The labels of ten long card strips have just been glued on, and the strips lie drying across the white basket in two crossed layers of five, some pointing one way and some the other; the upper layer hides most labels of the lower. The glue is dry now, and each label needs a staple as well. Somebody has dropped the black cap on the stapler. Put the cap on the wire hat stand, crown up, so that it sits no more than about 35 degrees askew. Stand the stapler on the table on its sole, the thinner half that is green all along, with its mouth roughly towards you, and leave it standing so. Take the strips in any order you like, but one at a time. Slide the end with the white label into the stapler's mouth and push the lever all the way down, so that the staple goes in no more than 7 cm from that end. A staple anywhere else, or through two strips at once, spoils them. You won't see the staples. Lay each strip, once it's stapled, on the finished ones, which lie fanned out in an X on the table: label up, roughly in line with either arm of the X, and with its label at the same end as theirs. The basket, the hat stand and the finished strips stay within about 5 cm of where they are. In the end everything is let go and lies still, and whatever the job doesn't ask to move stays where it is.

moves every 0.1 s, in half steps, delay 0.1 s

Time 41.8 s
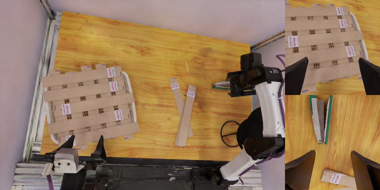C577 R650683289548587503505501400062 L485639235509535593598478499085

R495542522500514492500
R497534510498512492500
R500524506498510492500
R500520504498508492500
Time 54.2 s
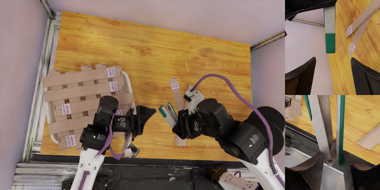C577 R565654241464592516591531527030 L540653251598521495479590463058

hold
L516502503
L532504502
L546506503498498500500
L551514507496494500500
L531518510494492502500
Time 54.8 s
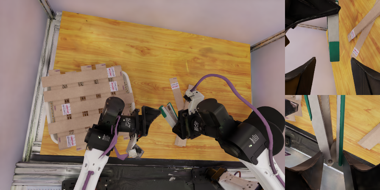C577 R565654241464592516591531526030 L546652250598519493479592466058

L525524511492490502500
L521526509492490502500
L522528507492490502500
L516528503490492505500
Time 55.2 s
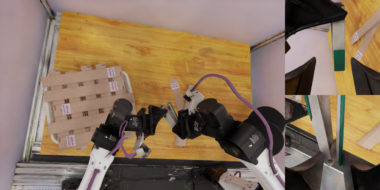C577 R565654241464592516591531526030 L552651251598518493480592466058

L512528505490490505500
L508526508492490504500
L512524505492492502500
L512526505492492502500
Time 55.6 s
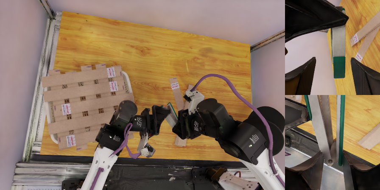C577 R565654241464592516591531526030 L555652251598519493480592465058

L512526505492492502500
L506524506494492504500
L502524504494492504500
L496522504494492504500
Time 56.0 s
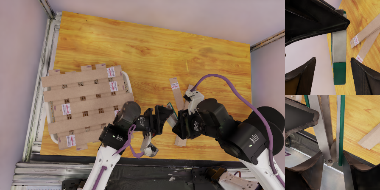C577 R565654241464592516591531526030 L557653251598518493480591464058

L494522504494492504500
L494520504494492502500
L494520504494494502460
L496520502494494502460
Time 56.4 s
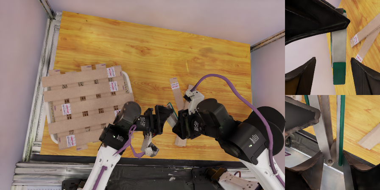C577 R565654241464592516591531526030 L557653251598519495481591463047

L496514500496496502460
L498502502500498500479
L498502502500498502480
L498502502500498502480
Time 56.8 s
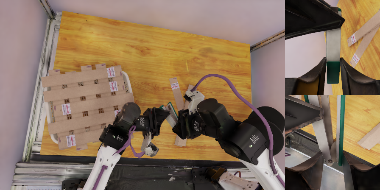C577 R565654241464592517591531526030 L557655251598519495480590462021

hold
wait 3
R500502500500500500533
R500502500500500500533
R500502500500500500526
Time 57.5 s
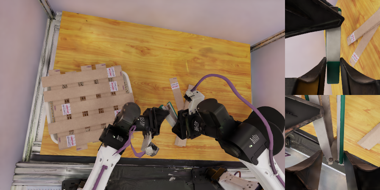C577 R565654241464592517592531526061 L556656252598522498479589460021

L502492496504504496490
L504488494504506496490
L504488494506506494490
L504486496506506494490
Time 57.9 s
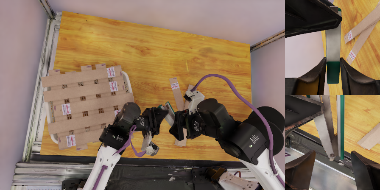C577 R565654241464592517592531526062 L556657252597522498479589459021

R508482496 L504486496506504494490
R515462491 L504488496504504496490
R525436486 L502492496
R533418480 L500494498
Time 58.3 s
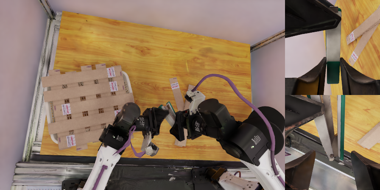C577 R565652241464592517591531526062 L557656252598521497480590461021

R563444480502502496500 L500496498
R589478479503504490500
R585504477501502488500
R583526483507502486500 L500500502500494502490
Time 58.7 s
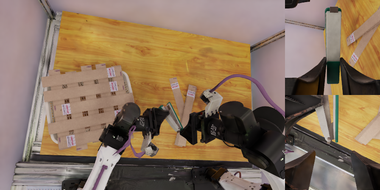C577 R574642239463590523592531524062 L557656251598520496480590461021

R578542493511504485500 L500502504498490504490
R578556503513506483500 L500504506496486504490
R569562520519508485500 L498508508494478508490
R558568531525508484500 L499506512493470510490
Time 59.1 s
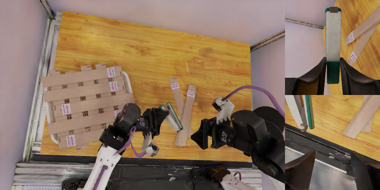C577 R586648236470591527594525522062 L557658251598522498480589459021

R548576533525508484500 L497504514493466512490
R544580537527510484500 L495504518493462512490
R543578542529510484500 L493508522491458513490
R541576544529510484500 L491514525489456513490
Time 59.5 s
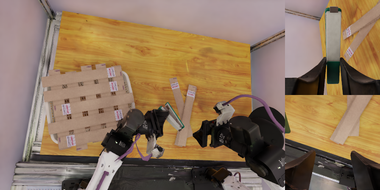C577 R593660237477590536597517519062 L558659251596527510480586454021

R541574544529512484500 L490514527487454515490
R541576546531512484500 L488512529487450515490
R537564542527512484500 L485510525489454513490
R532556540525510486500 L486510527487450513490
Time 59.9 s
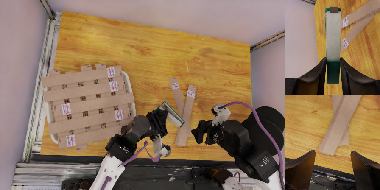C577 R599671239484588545598509516062 L558661253592534522482583447021

R528546540523510487500 L484512527485446513490
R524532533519508489500 L482516529481440513490
R518518525514504491500 L482512531481436513490
R511504523510502493500 L482506537481434511490
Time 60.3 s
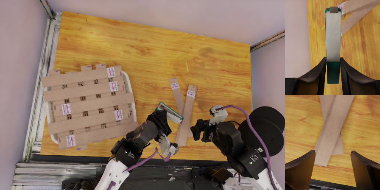C577 R602678242490585553599504513062 L558667253582545537488575436021

R509502517508502496500 L483498543483434511490
R511506511504502494500 L485496547483432509490
R510508507502502494500 L485506545481432509490
R510508505502502494500 L482514539478432507490
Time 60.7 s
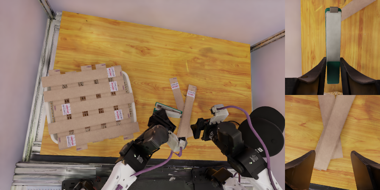C577 R602677244490583555599503512062 L557668256568553551501569427021

R508508504 L480516537478432507490
R504508500 L480512535480432505490
R502506500 L482508535480432503490
R500504500 L482506531480432503490
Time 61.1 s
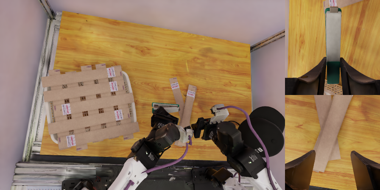C577 R603678244492582556599501512062 L557672258553562558515561422021

L482508529480432501490
L482510527480434501490
L479512523480434501490
L479514521480434501490
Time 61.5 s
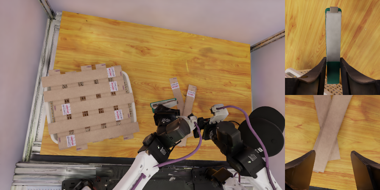C577 R603679244493583556599501512062 L557675261537569562535551422021

L477514519480434501490
L477514517482434501490
L477514515482434499490
L475514516482434499490
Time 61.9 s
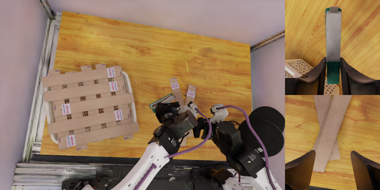C577 R603679244493583556599501512062 L558678263521577560558540429021

L473514516482434499490
L471514518482434499490
L467516516482434499490
L463518518484434499490
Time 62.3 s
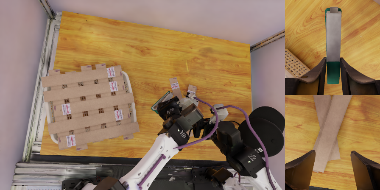C577 R603679244493583556599501512062 L559681264512582555573530439020

L459518518484434499490
L461518518484434499490
L465516516484436497490
L467518514484436495490
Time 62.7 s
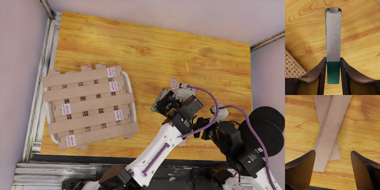C577 R603679244493583556599501512062 L559684266503587549589520458020

L469520510484438495490
L470520508484438493490
L472520508485438491490
L472522508485438491490
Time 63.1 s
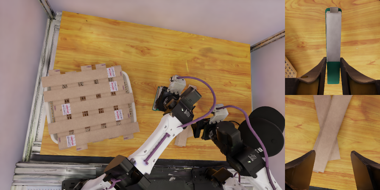C577 R603679244493583556599501512062 L558687268498591541598511482020

L473520510485440491490
L475522512487444491490
L475526510490450493490
L474532504492464498490
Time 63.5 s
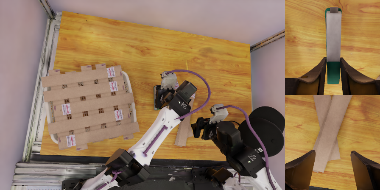C577 R603679244493583556599501512062 L558690270497594534600501506020

L478534501496476504490
L478540499496484508490
L478538499499488510490
L478534501499490512490
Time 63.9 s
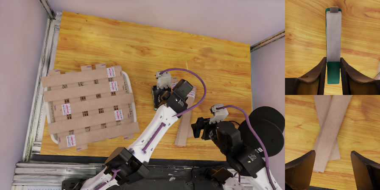C577 R603679244493583556599501512062 L558693270498595531599497516020

L478532503501492512490
L478534503501494512490
L476538503501494512490
L476536501501494512490
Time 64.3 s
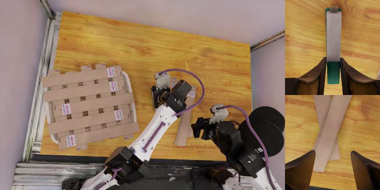C577 R603679244493583556599501512062 L558696270497595531598497517020

L478528503501494512490
L478520505501494512490
L478514505501494512490
L476514503501494512490
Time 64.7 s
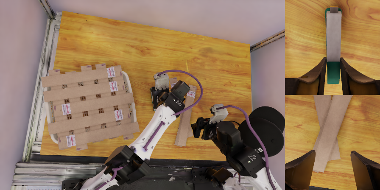C577 R603679244493583556599501512062 L558698270497595531598497517020

L476514503501494512490
L476514503501494512490
L476514503501494512490
L478512503501496512490
L482506501500498508490
L486500499500498506490
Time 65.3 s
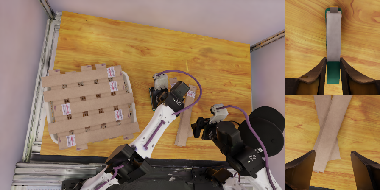C577 R603679244492583556599501512062 L557700270495595531598499519020

L486500499
L488500499
L488500499
L488500499
L488500499
L488500499
L490500501500500504537
L490500501500500504537
L490500501500500504534
L506500498
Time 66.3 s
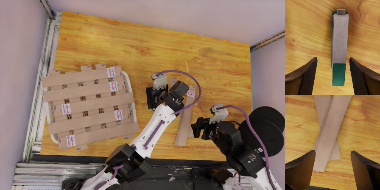C577 R603679244492583556599501512062 L554700271490594532598504521055

L516498493498504494500
L520498493498504492500
L520498493498504492500
L518474495498504492500
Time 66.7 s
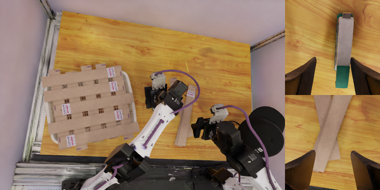C577 R603679244492583556599501512062 L553700271489594532598505521056

L514450497498502494500
L508426496498506494500
L506406498500510494500
L491420483496524496500
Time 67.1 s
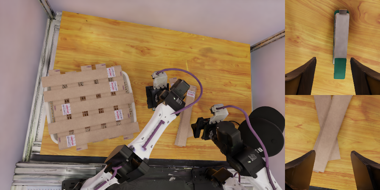C577 R603679244492583556599501512062 L554695271491595531598503520056

L480426467492536498500
L474426459492548498500
L467418458492554496500
L466418460494556496500
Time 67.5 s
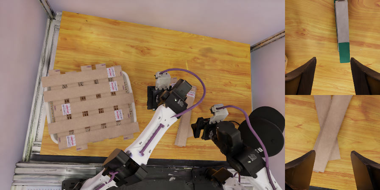C577 R603679244492583556599501512062 L551687265496596527600504502056

L464424460492558496500
L461436458490560499500
L461444456490560499500
L457452454490560501500
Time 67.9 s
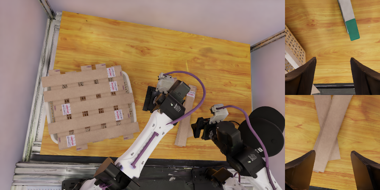C577 R603679244492583556599501512062 L546679260502597522597503476056

L455454455490560501500
L453458457492562498500
L453462457492562498500
L449470455492562498500
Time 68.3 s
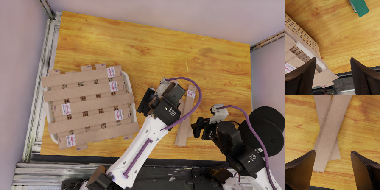C577 R603679244492583556599501512062 L539675255505599516589503454056

L451472457492562500500
L451478457492562500500
L451480457492560500500
L449484457492560500500
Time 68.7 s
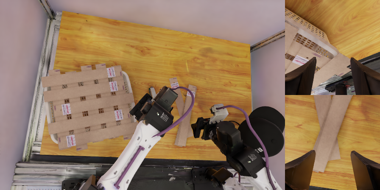C577 R603679244492583556599501512062 L531673249506599510573502431056

L447484457494560500500
L449484459494560500500
L454486461496556500500
L466486470496546500500
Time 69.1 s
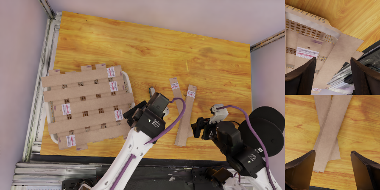C577 R603679244492583556599501512062 L523673243504600504552501415056

L470488474496540500500
L477490479496534498500
L477492477496528498500
L479490479498524498500
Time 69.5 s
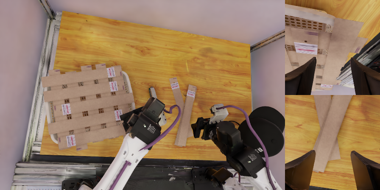C577 R603679244492583556599501512062 L517673239502600501534501406056

L485488483498520498500
L487490483498518498500
L485492483498518498500
L483494481498518498500
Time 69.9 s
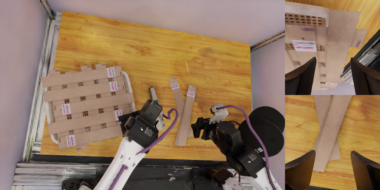C577 R603679244492583556599501512062 L515673238502600501526500403056

L487490487498514498500
L494488492500508496500
L496490494
L498490494
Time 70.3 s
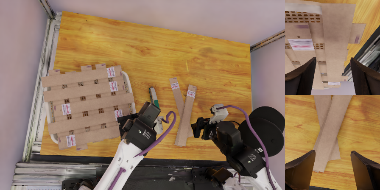C577 R603679244492583556599501512062 L514672237502600500521500402056

L498490494
L498490494
L500492494
L500494494
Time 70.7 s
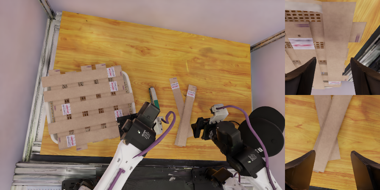C577 R603679244492583556599501512062 L513672237502600501520500402056

L502498494
L502502496
hold
hold
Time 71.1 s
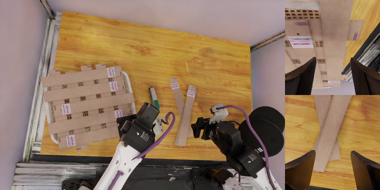C577 R603679244492583556599501512062 L514671236503600500520500402056

hold
hold
L500518502
L500532502
L500532504
